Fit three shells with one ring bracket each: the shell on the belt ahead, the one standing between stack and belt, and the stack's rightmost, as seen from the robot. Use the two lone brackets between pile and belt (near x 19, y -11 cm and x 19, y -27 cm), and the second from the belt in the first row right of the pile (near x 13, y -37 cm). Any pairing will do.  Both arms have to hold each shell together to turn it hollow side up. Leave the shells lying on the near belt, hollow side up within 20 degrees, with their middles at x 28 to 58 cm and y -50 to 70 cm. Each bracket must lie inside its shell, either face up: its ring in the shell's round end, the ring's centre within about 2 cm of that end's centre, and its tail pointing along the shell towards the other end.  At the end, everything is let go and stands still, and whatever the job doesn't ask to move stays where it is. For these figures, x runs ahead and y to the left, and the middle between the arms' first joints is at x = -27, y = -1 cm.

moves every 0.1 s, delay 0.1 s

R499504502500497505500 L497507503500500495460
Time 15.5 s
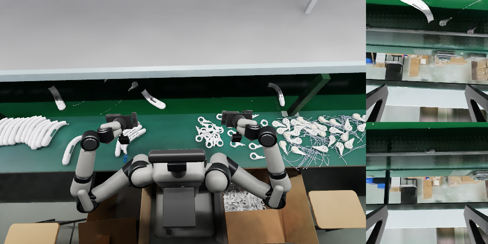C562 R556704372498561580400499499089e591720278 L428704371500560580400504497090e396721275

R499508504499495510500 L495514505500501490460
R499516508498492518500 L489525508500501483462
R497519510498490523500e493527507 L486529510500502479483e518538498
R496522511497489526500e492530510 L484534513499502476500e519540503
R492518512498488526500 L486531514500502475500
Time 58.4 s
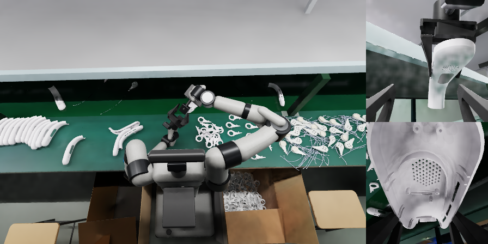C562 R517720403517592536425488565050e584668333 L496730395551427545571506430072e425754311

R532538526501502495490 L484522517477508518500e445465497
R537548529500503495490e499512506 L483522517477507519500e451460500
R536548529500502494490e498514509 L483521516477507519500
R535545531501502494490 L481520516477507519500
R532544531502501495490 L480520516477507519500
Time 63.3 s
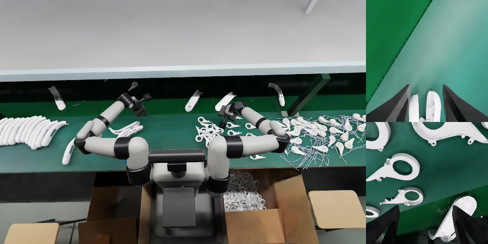C562 R569783404510598519410501543061e593688328 L429771409524597508554493416037e393693330

R503517489497497503500 L463522483499505514500
R505517495 L479522491500504509500
R505510500 L491517500501502504500
R499504501 L497516500
R500500502 L502510502
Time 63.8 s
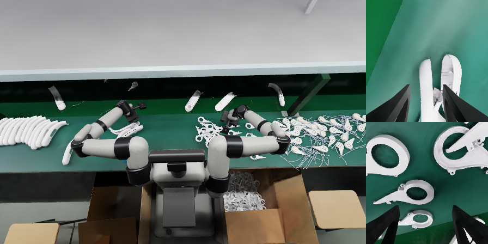C562 R570789401506599516409499541061e593690327 L417780403510599504551498414037e392692327

R501499502 L502503502
R502499502 L500500502
R502499502e502504498 L499500502
R501499502e502504498 L499500502
R501501498 L499500502
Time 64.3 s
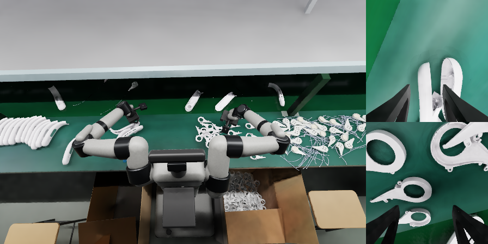C562 R569788403505598518409498540061e593690327 L418781403510599504550499414037e392694327

R504502496
R504501498
R502500500
hold
hold
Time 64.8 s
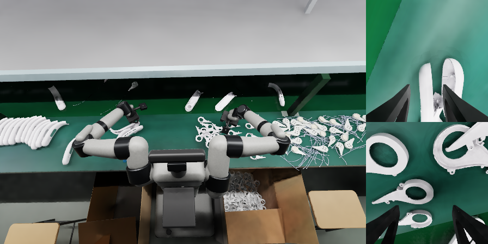C562 R570789401507598516409500541061e594691327 L418782404510599505550499413037e392694327

hold
hold
hold
hold
R499501499500499500463 L499504500501502501500
R498503499499499500463 L499508500501504501500
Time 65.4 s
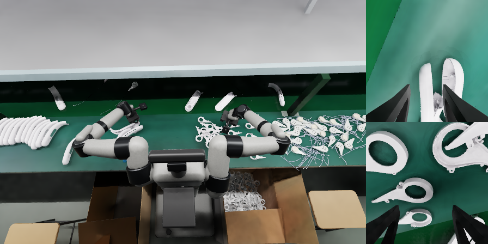C562 R570789402507598517409499540049e594691327 L418782404510599506549500413037e392694327

R498505498499499500476 L500513498
R497506499499498500500 L501516497
R498510500 L503516499
R498514501 L505515500
R498514502 L504514500
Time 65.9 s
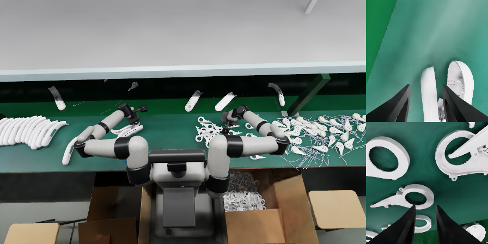C562 R570792401508599515408502538024e593693327 L417788404509599506547501412037e393697328

R497512503 L504513500
R497509504 L504512500
R498508504 L504511500
R497505503 L503511500
R497502502 L503511500
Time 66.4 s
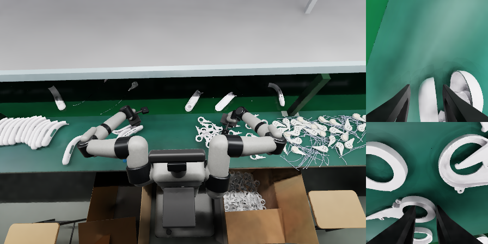C562 R570797401508599514408502538024e593696329 L418794404509599506547501412037e394701329

R497500502 L503506500
R498500502 L503502501
R498500502 L502500501
R498500502
R498500502
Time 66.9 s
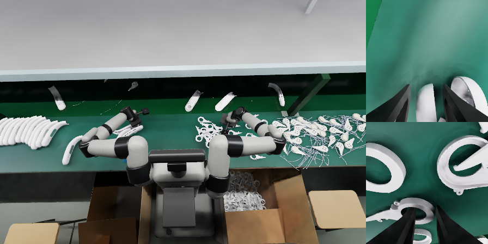C562 R570797401507599515407501538024e592696329 L418795404509599505547500412037e394702329

hold
hold
hold
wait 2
R500500500499500500476 L500499500500500500463
R500500500499500500476 L500500500500500500463
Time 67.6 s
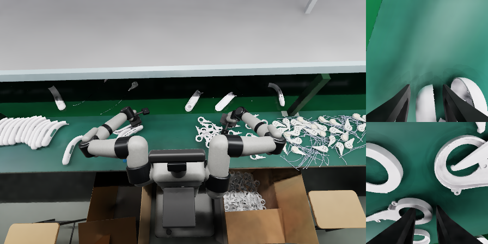C562 R569797401507599515407501538012e592696329 L418795404509599505547500412024e394702329

R500499500500500500489 L500500500500500500477
R500500499500500500490 L500500500500500500484
R501500499499500500490 L500500500500500500484
L500500500500500500484
R500490500 L500495503
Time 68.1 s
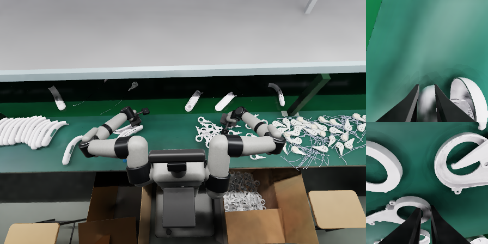C562 R569797402507599515407501538011e592696329 L418795404509599505547500412017e394702329

R499481500 L499490506
R497468510501495498490 L498479509
R494461518502491496490 L497470510
R486470533503485494490 L496460510
R477481544504480493490 L497455509
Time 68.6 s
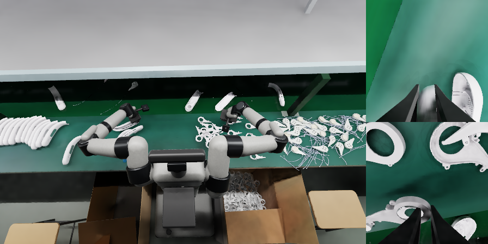C562 R567784408509598517404504527011e590694332 L419786408510599505546500411017e394698330

R472494547504477492490e480530532 L495462507
R471499543503477493490e476533532 L495472505
R473505543503478493490 L498486500
R472511540502478494490 L499495497
R476514532502483496490 L498499497e498504498
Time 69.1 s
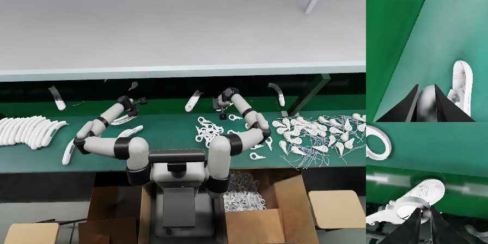C562 R557783430514595528402518489011e580704346 L418775410509599506546501411017e394692330

R482514524502488498490 L498499497e498504498
R494515512500494499490 L498501497
R501515504 L497502496
R501508501 L498501498
R499504500
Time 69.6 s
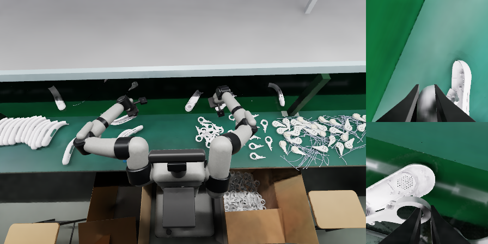C562 R553789436513594530404520479011e571709352 L418774410510599506547501412017e394693329

hold
hold
hold
hold
L500498501
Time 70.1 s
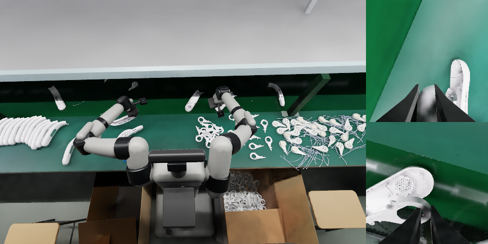C562 R553789437513594530404520479011e571710352 L418775410510599505547500412017e393693329

L499499501
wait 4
R502506500504495504490
R505512499508490509490
R511518493504493505490
R514521491
R507514495
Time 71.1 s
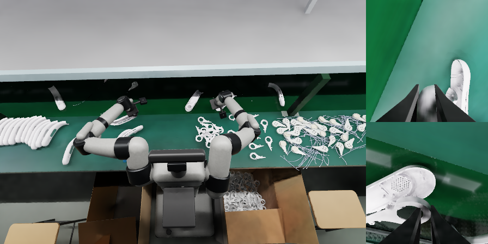C562 R556794437504593538405515473011e574711349 L418774410510599506547500412017e393693329

R500511496e498494502
R502510494e500492501
R506508494
R504501498
R504501498
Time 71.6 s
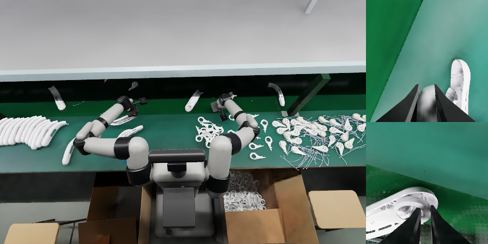C562 R556798436502593538405514472011e573710349 L418774410510599506547500412017e393693329

R504501498
R502501498
R502501498
R501501498
R501501498
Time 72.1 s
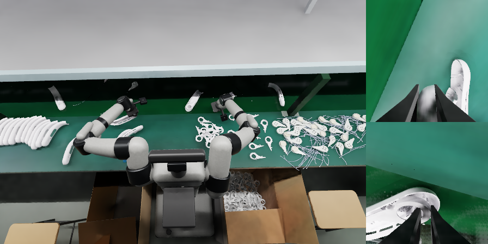C562 R556798436503593537405514472011e574710349 L418774410510599506547500412017e393693329

R502501498
R501500499
hold
hold
hold
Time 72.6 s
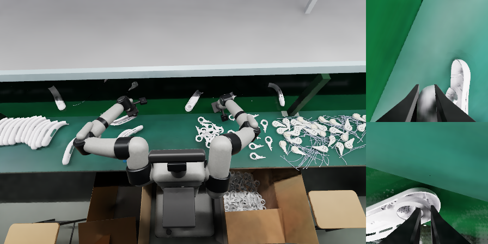C562 R557798436503593537405514472011e574710349 L418774410510599506547500412017e393693329

R499501499500500500514
R500501499500500500511
R500501500500500500509
hold
hold
hold
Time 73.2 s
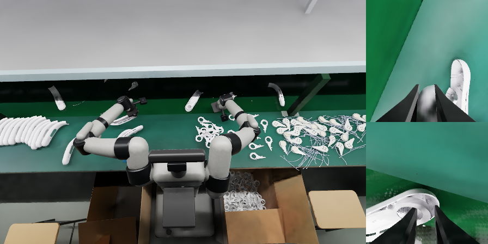C562 R557798435503593537405514472020e575709348 L418774410510599506547500412017e393693329

R499492498 L504494505503501498490
R499484495 L506488511507502496490
R495474490499503504500 L512478518513503492490
R493467488498506507500 L516474521517504488490
R485470491496511513500 L519474519519503484490
R479474497495515518500 L518477515518501481490
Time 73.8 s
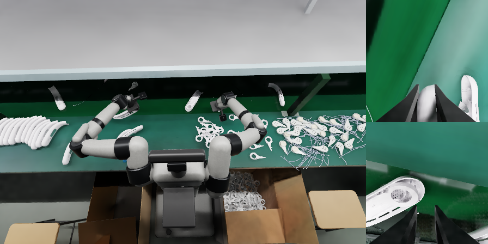C562 R551787431494594535402501480020e579705345 L425763419527592528542515411017e391691325

R473480498494516521500 L519481511517500479490
R471483496494515521500 L519482511518499479490
R471484497494516521500 L520483509518498478490
R472486497494516521500 L521484508517497477490
R472486498494516521500e506511492 L520485506516497476490e496520492
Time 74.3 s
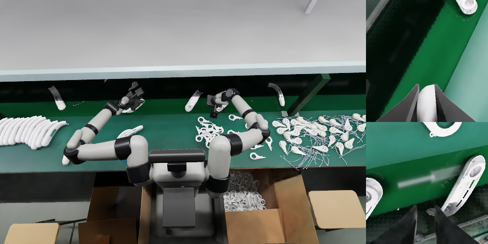C562 R535777430467590529407463509020e582704343 L436752426557561555551526418017e388693318

R472486498493516522500e506513490 L521485506516497475490e498527494
R471488497493516522500 L521490503515497474490
R472490496493516521500 L522493502514497473490
R471488497493516521500 L522490503514496472490
R470490496493516522500 L522487504515496472490
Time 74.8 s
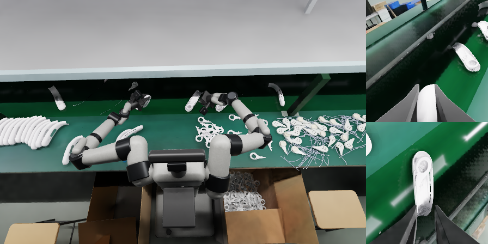C562 R520768430443575534435434538020e585709339 L446744428572514568564524428017e389708317

R469491495493516522500 L522488504515496472490
R469490495493516523500e502521488 L522489503515496471490
R469488496493516523500e501523488 L522489502515496471490e538568499
R470488498493516523500 L522488502514496471490e547566501
R469488498494516523500 L523489500514497472490
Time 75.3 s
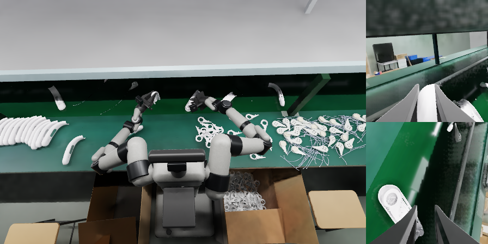C562 R505763428429555544477423560020e585717334 L456737430561462569577509437017e402735318

R468486499494516523500 L523490499514498472490
R465485498494516524500 L517491500510498478490
R466486498494516524500e484535492 L514492501507499483490
R466488497494515523500e480538492 L508495501504500491490
R468488499494515523500 L502499502500499496490
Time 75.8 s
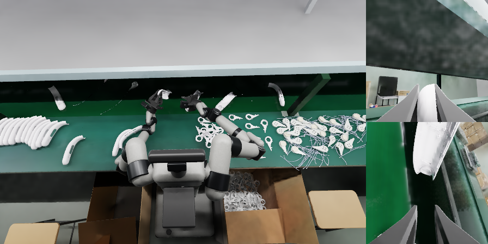C562 R489756428427533560525431568020e581729331 L463734429543434562580495440017e420751320

R476488501496512518500 L501498501
R481489499497508513500 L501498501
R491495499498504507500
R495498499499501503500
hold
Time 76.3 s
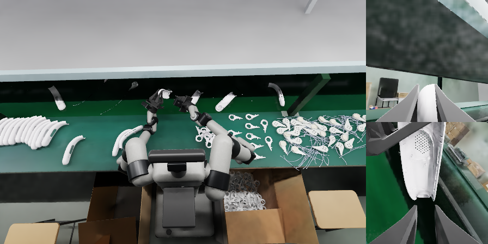C562 R483753428430523568545441567020e574738330 L463734429542434562580495440017e422752321

hold
hold
R495501501500501502540
R492502502500502503540
R485505506500502504540
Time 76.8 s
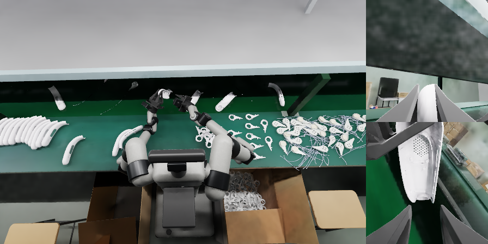C562 R481752428430521568547442566053e572740331 L463734429542434562580494440017e422752321

R482508510500502504525
R480507514501501503514
R479503516501500501505
R483502515
R486497513
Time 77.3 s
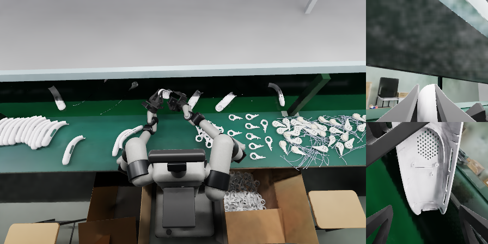C562 R473757435431520570551445566077e563744334 L463734429542434562580494440017e422752321

R489499509
R491501506
R494500503
R496499501
R498499499
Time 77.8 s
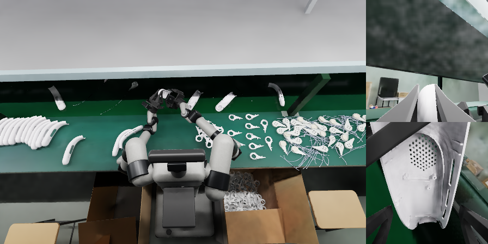C562 R470757438432519570552444565077e559744337 L463734429542434562580494440017e422752321

hold
hold
hold
hold
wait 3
R500500500500500500460
